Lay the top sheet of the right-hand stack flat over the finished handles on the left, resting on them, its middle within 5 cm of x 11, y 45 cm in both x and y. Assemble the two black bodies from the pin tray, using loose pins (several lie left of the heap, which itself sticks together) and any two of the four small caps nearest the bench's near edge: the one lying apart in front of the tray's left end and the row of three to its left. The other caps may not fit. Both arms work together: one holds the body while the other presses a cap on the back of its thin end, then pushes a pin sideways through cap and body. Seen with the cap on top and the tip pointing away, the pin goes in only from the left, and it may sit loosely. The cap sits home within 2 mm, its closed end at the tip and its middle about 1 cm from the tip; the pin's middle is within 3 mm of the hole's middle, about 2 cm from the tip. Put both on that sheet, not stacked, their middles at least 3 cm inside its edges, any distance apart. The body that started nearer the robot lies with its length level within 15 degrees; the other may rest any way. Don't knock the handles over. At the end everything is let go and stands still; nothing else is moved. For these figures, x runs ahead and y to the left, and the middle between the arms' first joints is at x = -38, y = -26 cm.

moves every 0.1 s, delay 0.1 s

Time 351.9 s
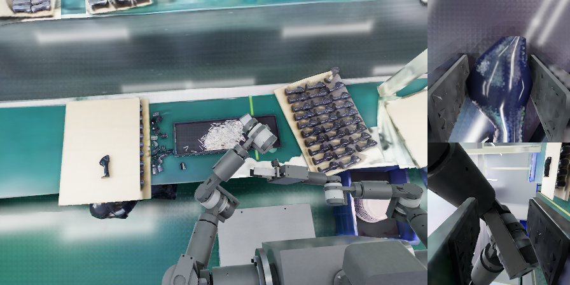C574 R534733290402481507481598501032e675742271 L550778336527595516554500416038e494725270

L500500500500500500493
L500500500500500500493
L500500500500500500493
hold
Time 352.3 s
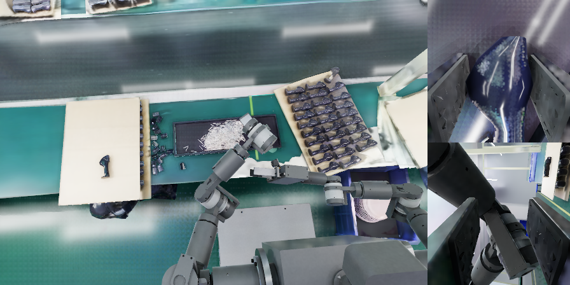C574 R534733290402481507481598501032e675742271 L550778336527595516554500416038e493725270

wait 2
L498490499e498498502
L493473496e494494505
L491470495e493493505
L495484499e496496503
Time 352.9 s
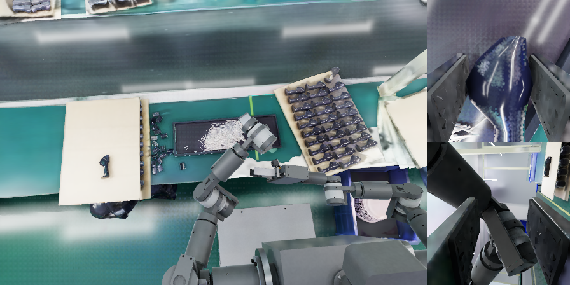C574 R534733290402481507481598501032e675742271 L548772334526595516553500415038e492725271

L499497500
hold
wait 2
L499500501500498498490e496502500
L498498503499494493490e487505499
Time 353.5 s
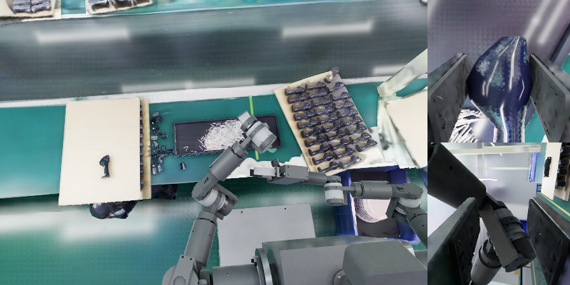C574 R534733290402481507481598501032e675742271 L547769334526595517554500416037e490724271

L495496504498490487490e474510497
L491492504497485481490e461515494
L486488502495481477490e451517489
L482482498493479474490e444518483
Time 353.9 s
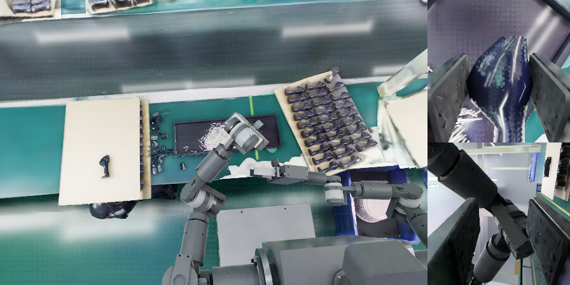C574 R534733290402481507481598501032e675742271 L545767336543588519566483427037e478728269

L478475491492479472490e439517476
L475470483490480472490e436513469
L474466473488481473490e437508463
L476464464486483475490e440503459
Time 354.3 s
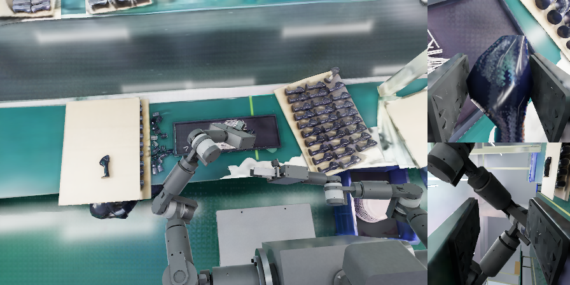C574 R534733290402481507481598501032e675742271 L536755331569568526570446454037e454734259

L479466458485486477490e445498457
L483469455484489480490e452493457
L488472454484492483490e461490461
L493477459486494487490e469489466
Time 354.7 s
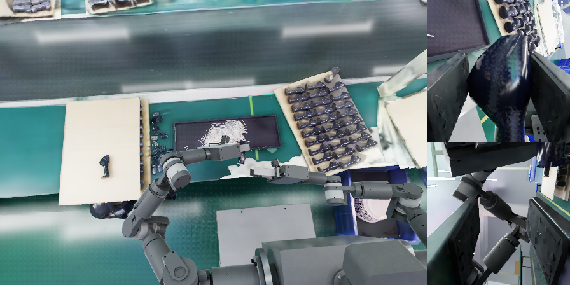C574 R534733290402481507481598501032e675742271 L529741313583549527554418483037e432733243

L496484468489496491490e478490474
L498492480494498495490e488494484
L499497492497499498490e495498493
L500499498
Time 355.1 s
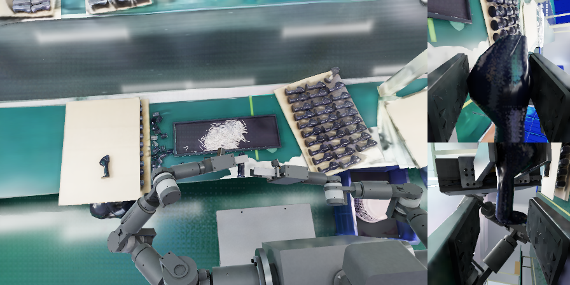C574 R534733290402481507481598501032e675742271 L527735302587543525545411497037e424730234

hold
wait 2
R485499501e485499502
R459495502e459496503
R454491500e454495502
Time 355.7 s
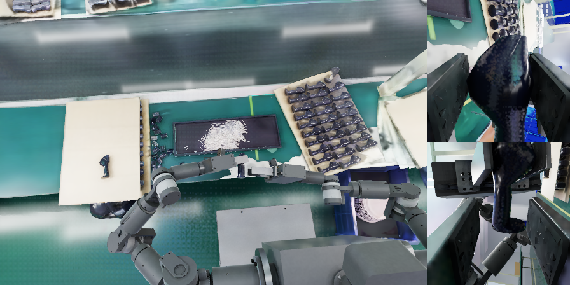C574 R529733292402481507481598500032e672742271 L527735302587543525545411498037e423730233

R475493498e476497500
R494498499
hold
hold
